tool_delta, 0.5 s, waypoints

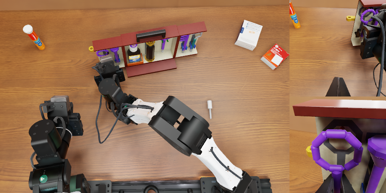R -148 812 419, -28 14 95, 96 -2 29, 10. L -231 722 214, -1 49 87, 100 -2 2, 0. Camera 919, 0 95 32, 100 0 0

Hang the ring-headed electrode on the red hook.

R504502516500501501490 L500500500500500500500
